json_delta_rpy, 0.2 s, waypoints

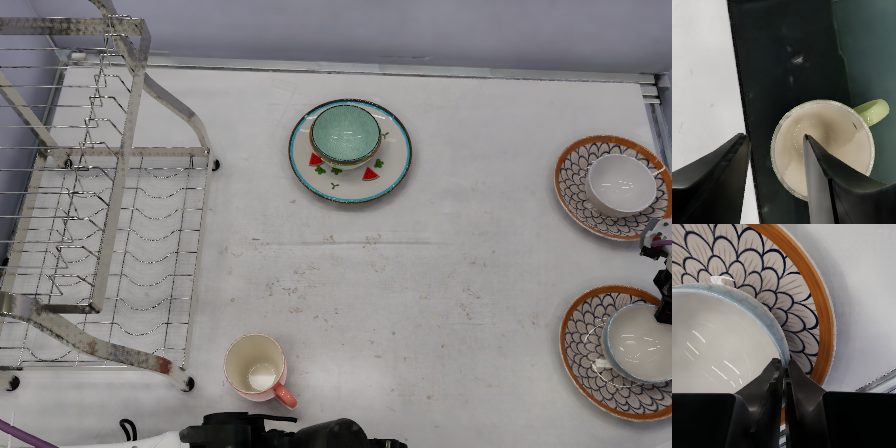R 267 -455 71, 23 37 -90, 77 -64 -6, 3. L 11 -39 137, -13 -77 -63, -99 14 3, 39. Camera -9 25 908, 43 0 -90, 3 -100 1

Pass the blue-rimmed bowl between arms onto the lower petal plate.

{"right": {"position": {"x": -10.0, "y": 7.2, "z": -11.3}, "rotation": {"roll": 2.0, "pitch": 1.6, "yaw": 0.7}, "grip": 0.00}, "left": {"position": {"x": -0.1, "y": 0.4, "z": -0.3}, "grip": 0.44}}
